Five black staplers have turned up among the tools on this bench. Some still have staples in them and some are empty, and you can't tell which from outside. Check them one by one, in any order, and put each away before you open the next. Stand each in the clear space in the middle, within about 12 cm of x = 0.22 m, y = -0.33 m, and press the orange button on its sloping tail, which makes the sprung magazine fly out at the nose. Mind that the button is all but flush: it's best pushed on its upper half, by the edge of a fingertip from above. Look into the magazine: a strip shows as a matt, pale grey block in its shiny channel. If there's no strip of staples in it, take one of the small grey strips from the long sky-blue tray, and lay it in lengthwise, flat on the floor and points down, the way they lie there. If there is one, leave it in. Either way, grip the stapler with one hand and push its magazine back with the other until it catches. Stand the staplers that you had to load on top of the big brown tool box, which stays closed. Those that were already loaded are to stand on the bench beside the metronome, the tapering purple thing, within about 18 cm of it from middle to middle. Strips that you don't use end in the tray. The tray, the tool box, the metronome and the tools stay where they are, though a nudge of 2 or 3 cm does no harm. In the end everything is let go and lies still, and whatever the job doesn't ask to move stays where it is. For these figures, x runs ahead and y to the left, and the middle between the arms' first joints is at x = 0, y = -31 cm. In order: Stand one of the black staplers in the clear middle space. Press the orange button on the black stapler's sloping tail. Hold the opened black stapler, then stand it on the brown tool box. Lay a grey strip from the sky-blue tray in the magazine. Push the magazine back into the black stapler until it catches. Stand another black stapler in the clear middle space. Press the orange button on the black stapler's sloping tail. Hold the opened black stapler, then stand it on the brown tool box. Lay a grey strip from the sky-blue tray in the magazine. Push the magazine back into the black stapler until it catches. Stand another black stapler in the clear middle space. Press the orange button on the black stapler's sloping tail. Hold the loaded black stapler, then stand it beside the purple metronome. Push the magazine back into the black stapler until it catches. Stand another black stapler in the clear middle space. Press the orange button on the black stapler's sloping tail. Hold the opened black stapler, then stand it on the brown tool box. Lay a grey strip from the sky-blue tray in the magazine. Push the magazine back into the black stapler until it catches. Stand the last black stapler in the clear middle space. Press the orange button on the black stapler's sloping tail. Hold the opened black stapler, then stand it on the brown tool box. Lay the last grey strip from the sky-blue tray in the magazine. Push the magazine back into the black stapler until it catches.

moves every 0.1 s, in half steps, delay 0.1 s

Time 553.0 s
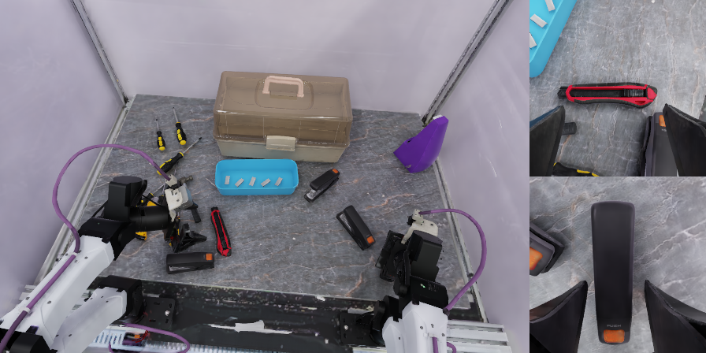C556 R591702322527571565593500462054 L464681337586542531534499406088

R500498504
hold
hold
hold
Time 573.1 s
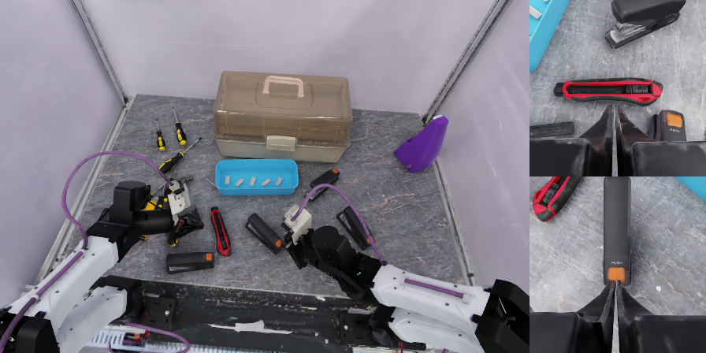C556 R514694328436549559568500574001 L464687338586542530534500406000

R480492523509504511500
R483494519509504511500
R495510508505502508500
R504520498
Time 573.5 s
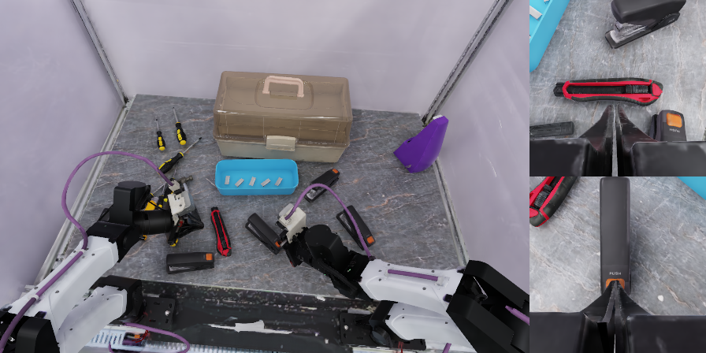C556 R512696331436547561569500573000 L464687338586542530534500406000

R511526491
R517534487
R517532487
R513528487
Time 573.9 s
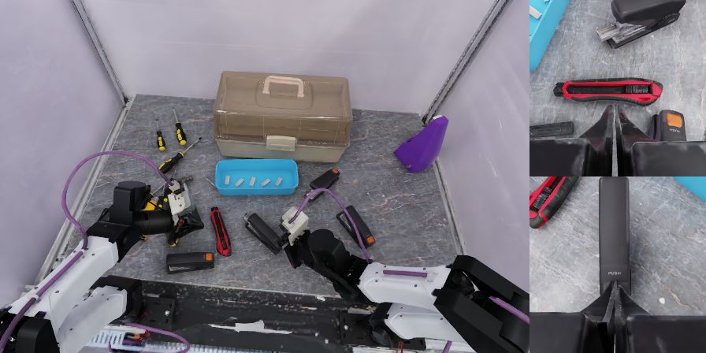C556 R512697331434542562569500573000 L464687338586542530534500406000

R513528489493502492500
R513528489493502492500
R515528489493502492500
R515528489493502492500
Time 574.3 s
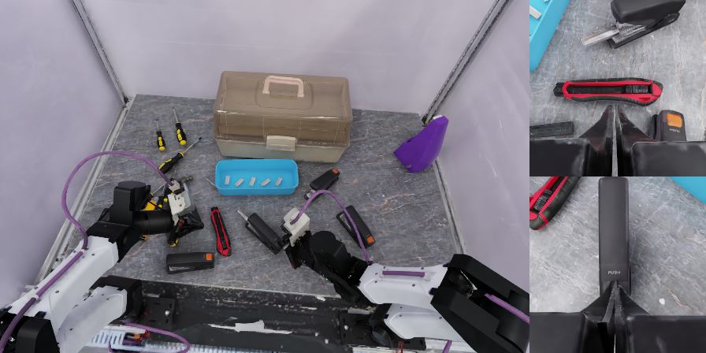C556 R512697331434541563569500572000 L464687338586542530534500406000

R517504487491502491500
R517480485491500491500
R517456485493500490500
R507428489
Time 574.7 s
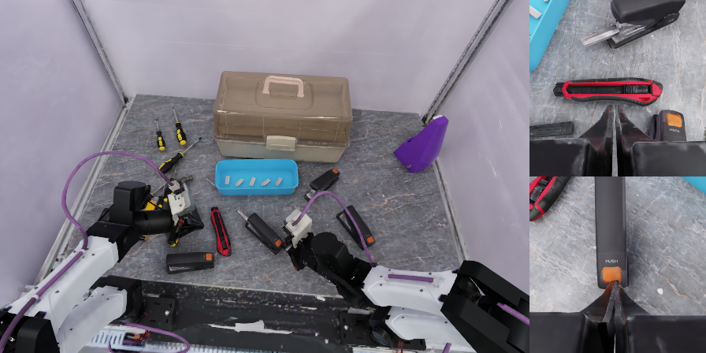C556 R515698329436545562570500572000 L464687338586542530534500406000

R496436498
R494458498
R494484496
R492486499
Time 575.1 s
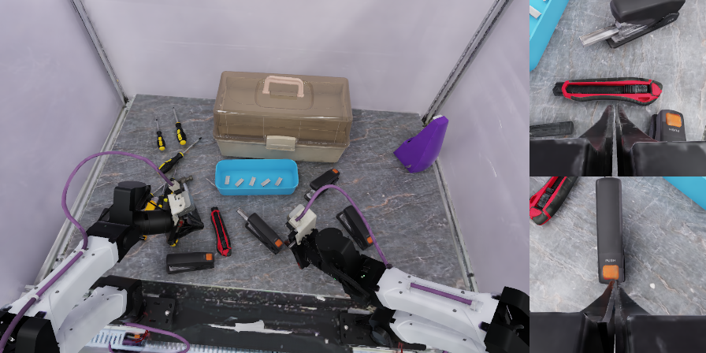C556 R517692328437546562570499571000 L464687338586542530534499406000

R486476503
R484470507505498508500
R482468507505498508500
R484472507505498508500
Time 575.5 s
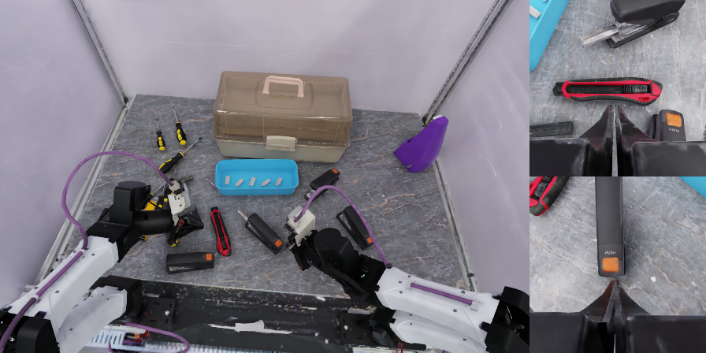C556 R517692328438548562570499571000 L464687338586542530534499406000

R490482503502498506500
R496492500
R498496498
hold
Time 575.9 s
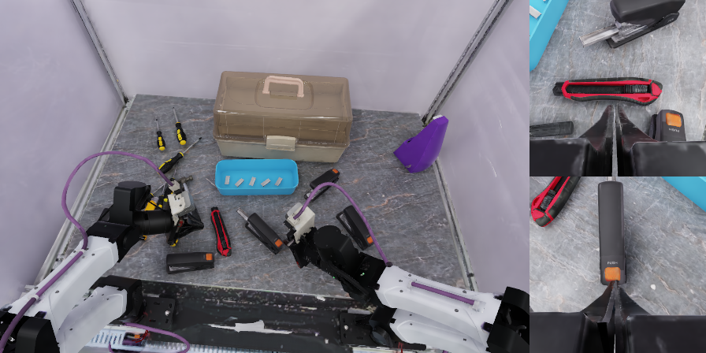C556 R515690328437546562570500571000 L464687338586542530534499406000

hold
hold
hold
hold
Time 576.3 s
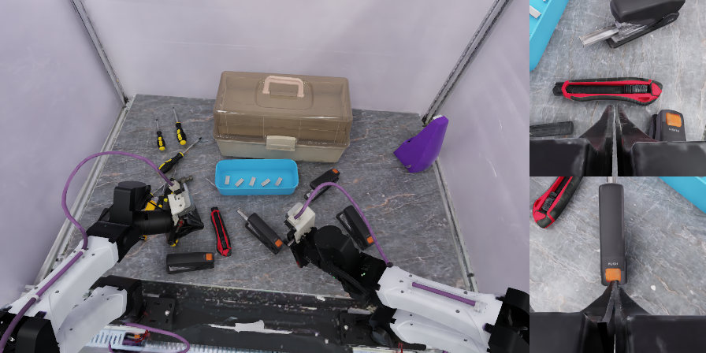C556 R515689328436546562570500571000 L464687338586542530534499406000

R500500500500500500540 L510502523497490508523
R500500500500500500540 L519502549493480517523
R494502506502500502540 L527500578492472525520
R489504511504500504510 L533488608496464528500
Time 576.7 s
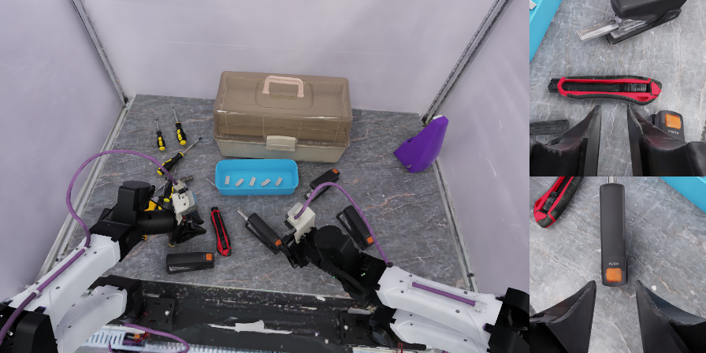C556 R515689328436546562570500572040 L466690338583548529536495407022

R487506513504500504506 L523472607506466524500
R485506515504500504500 L522468611508462524500
R483504517506500506500 L524468613506460524500
R485502515506500506500 L525472599505468520500
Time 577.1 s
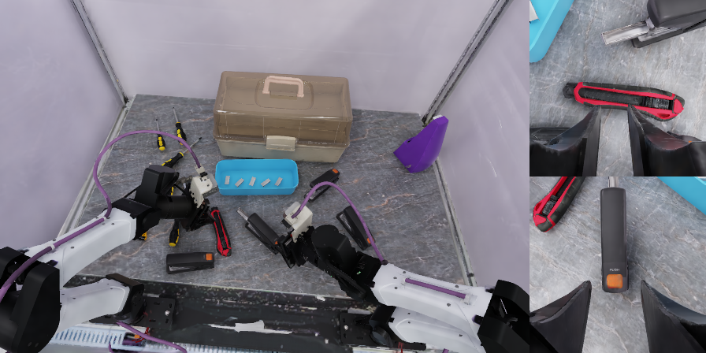C556 R513690330436545562570500572047 L469692348571561534547493412023

R481508517506498506500 L525476599501466522500
R479512519509498507500 L525478597498464524500
R483514517508498505500 L524476585499468520500
R483518519509500507500 L526480586495468520500
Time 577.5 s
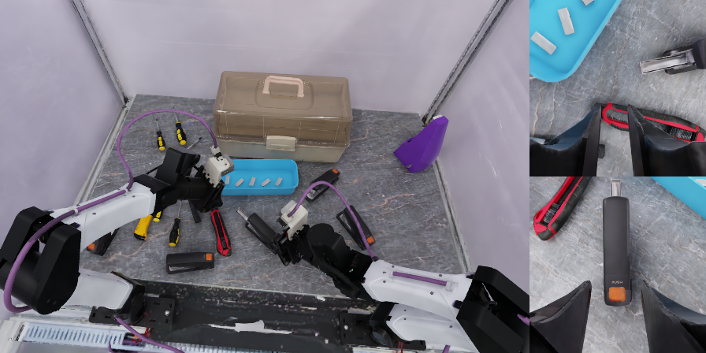C556 R510692332434543562569501572047 L474691361559570539559495419023

R483518521511500507500 L522486581492464523500
R489520517508500505500 L521484573493470520500
R491524515508500505500 L525490576491470521500
R491518517511500507500 L523496571489470521500
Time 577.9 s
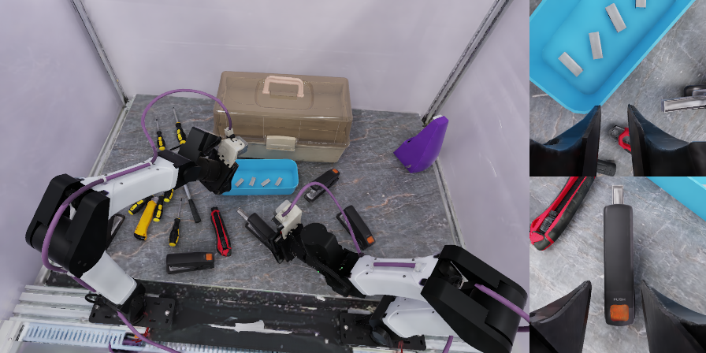C556 R507695334433540563569501572047 L477692372547578541569496428023

R493518515510500505500 L523496567491472519500
R497520512508500503500 L522510553495480514500
R499512508508500503500 L514516531499486510500
R501510508508500503500 L516516529503490508500
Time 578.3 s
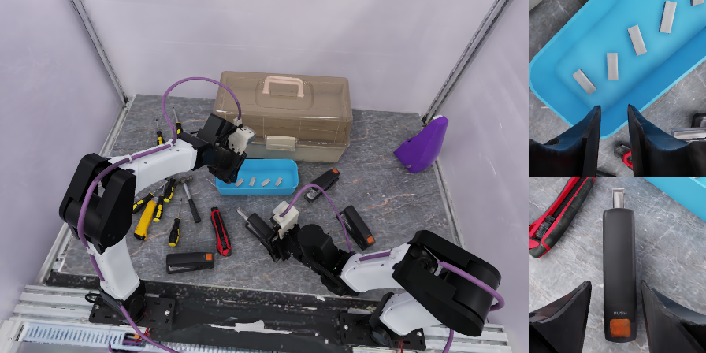C556 R504698336432537564569502572047 L480695381536585539577496436023

R504512506508500501500 L518508529506492506500
R506514504506500500500 L522500531510494503500
R506514504 L522494533512496501500
R508516501 L524490534514498499500
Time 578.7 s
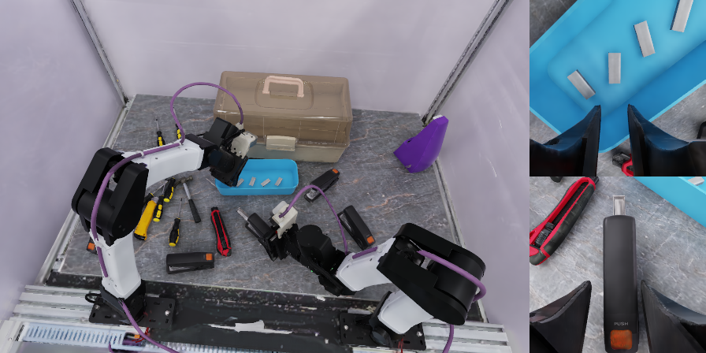C556 R503698337431534564569502572047 L480701381532588536579496439023

R508516501 L527490536516498499500
R508516501506500498500 L527488538518498497500
R508516503 L527488538518498497500
R508514501 L527488536518498497500
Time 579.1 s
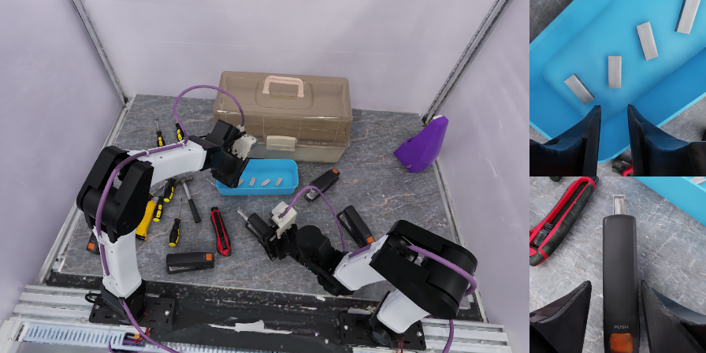C556 R503699338431533564569502572047 L480704381532588535579496439023

R510512501 L524486532516498499500
R510508499 L522482531516498499500
R512510499 L522480529514498499500
R514512499 L520478529516498499500
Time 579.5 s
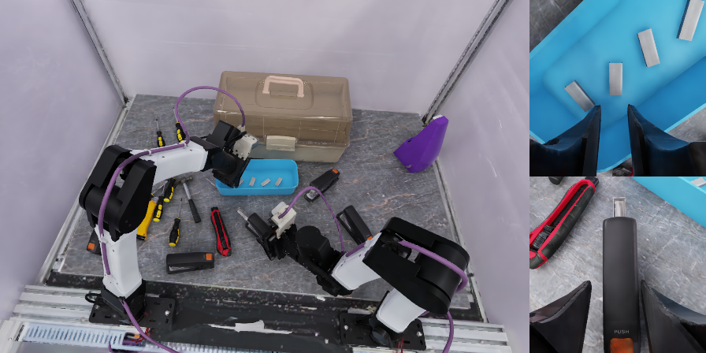C556 R502700338431532565569503572047 L481705382532588536579496439023

R514512497502500494500 L520478527514498499500
R512512497 L520478529516500499500
R510510497 L520478525514500499500
R506506500 L513482521510500499500
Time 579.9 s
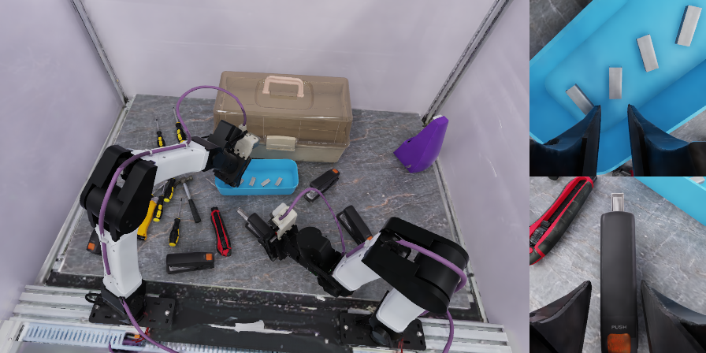C556 R503701338431533565569501573047 L482704383532587539579498439023

R504504502 L507490514506498500500
L500498506
L498502500
L498504496
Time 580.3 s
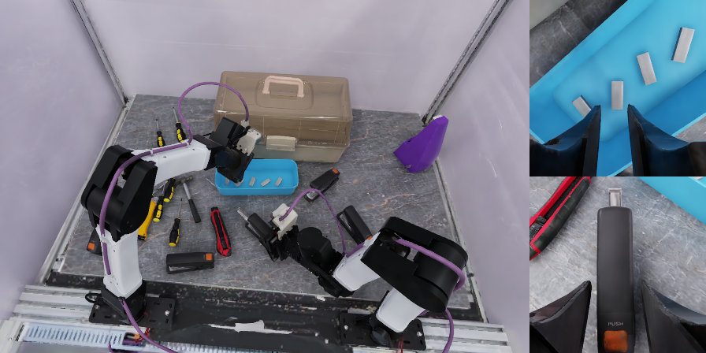C556 R504701338432533565569500572047 L484702386532584543579500439023

L498504496
L498502496
L498502496
L498502496
L498502496
L498502496
L498502496
R498498498500500500460 L504514500
R498498498500500502460 L508522503498502500500
R498498500500500500465 L510524505
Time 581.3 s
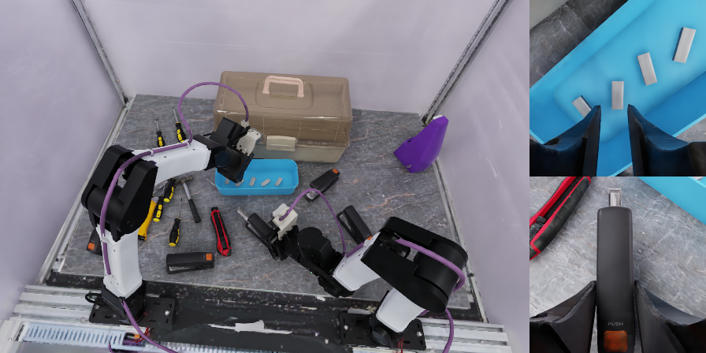C556 R504701338432533565569500572032 L484702386532585542580500440023

R498500498500500500472 L513524507
R498498500500500502472 L515514511
R498498500500500502472 L519508515506504496500
L517504515506504496500
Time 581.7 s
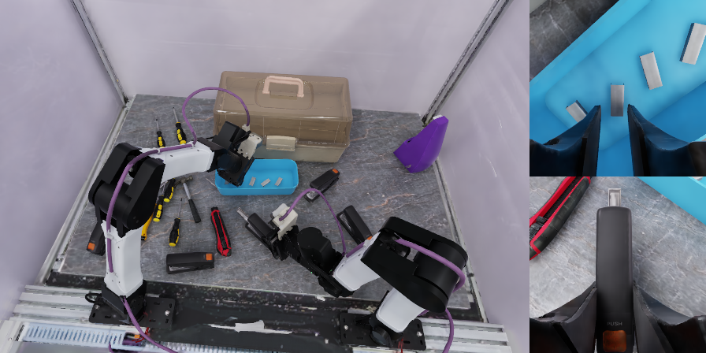C556 R504701338432533565569500572029 L484707386531586540580500440023

L517506513506504498500
L517506513504504498500
L517508513504504498500
L515502511504502496500
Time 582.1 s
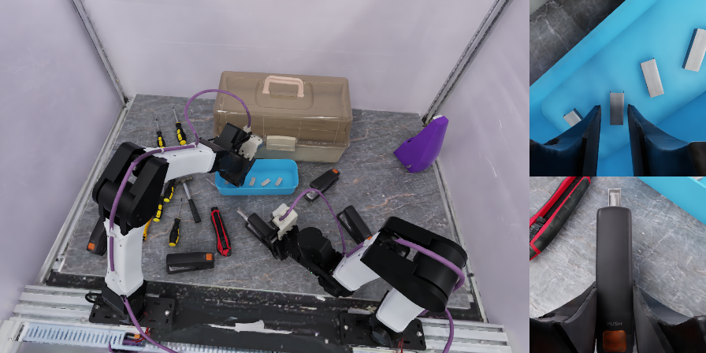C556 R504701338432533565569500572029 L485709387531586540580500439023

L515498511506502496500
L513498507
L510498505
L508498503
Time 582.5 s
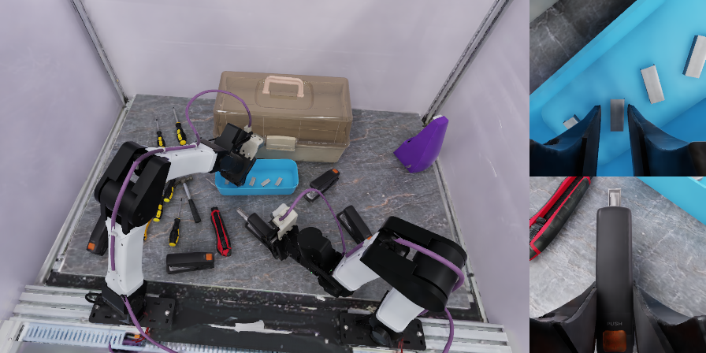C556 R504701338432533565569500572029 L485710388531586541579500439023

L508498503
L508500501
L506500500
hold
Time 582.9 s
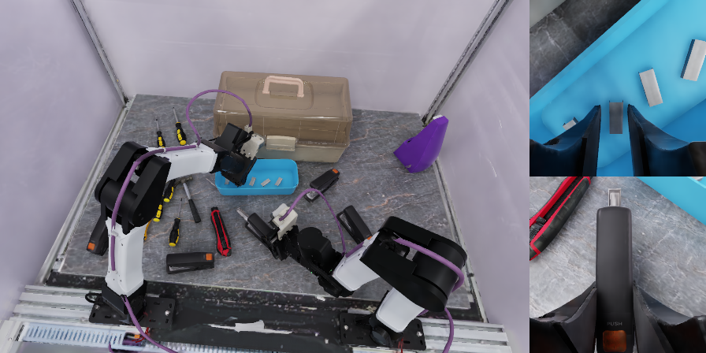C556 R504701338432533565569500572029 L486710388532585542579500439023

hold
hold
hold
L498500498498502500477
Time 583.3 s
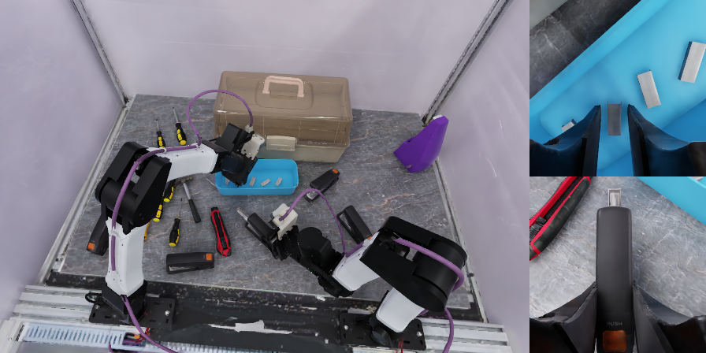C556 R504701338432533565569500572029 L487709388533585542579500439023

L498500498498500500477
L498500500498500500487
L498500500500500502490
L498500500500500502490
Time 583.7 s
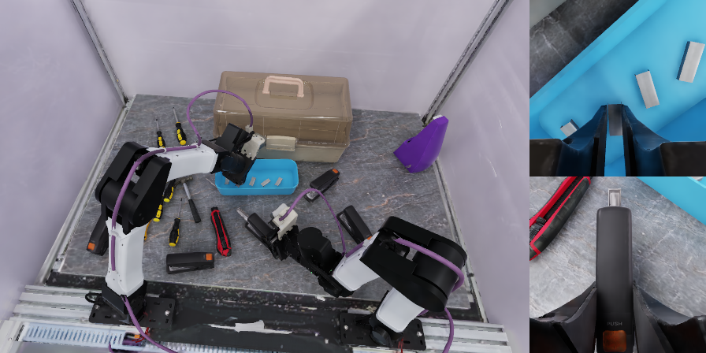C556 R504701338432533565569500572029 L487709388533585542579500439011

L498500500500500502490
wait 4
L494486496
L491472493
L489458487
L485446485
L487446487
L494450494
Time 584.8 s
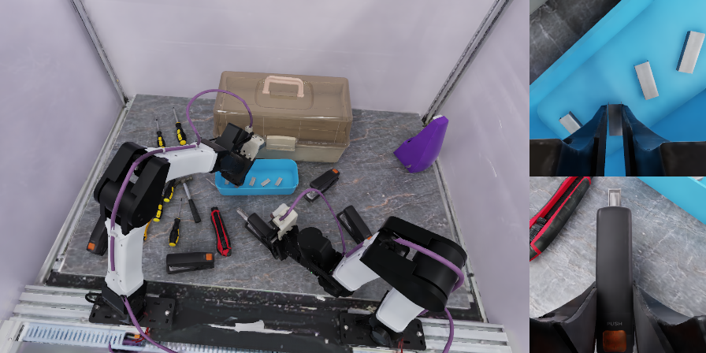C556 R504701338432533565569500572029 L486709386532586540579499438011

L496458500
L496468502
L498468502
L498468504506500498490
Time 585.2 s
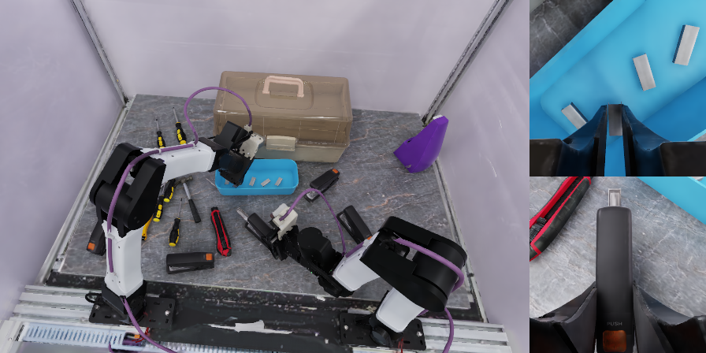C556 R504701338432533565569500572029 L485707385531586539579499438011

L498470504506500496490
L500476504
L498490504
L498502502
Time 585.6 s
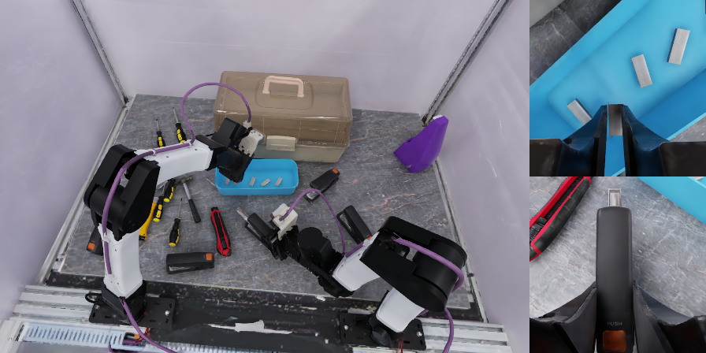C556 R504701338432533565569500572029 L485702386533585542579500438011

L498508500
L500508498
L500508498
L498508500
L500508500
L500508498
L500508498
L500508498
L500508498
L493484492
L489458485
L484436473498490502490
L482412465498480502490
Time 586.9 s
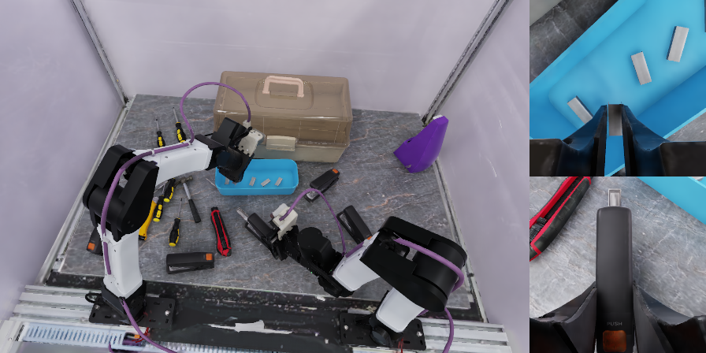C556 R504701338432533565569500572029 L485702385532585541578500438011

L486412465500466500490
L490428467500454500490
L496454464498446500490
L496474464496440502490
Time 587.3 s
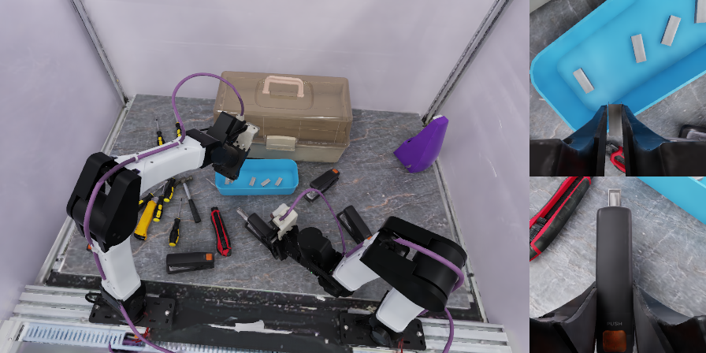C556 R504701338432533565569500572029 L483692381527586544586500448011

L494480468496436502490
L492478470498434502490
L492474474500434500490
L492474476502434500490
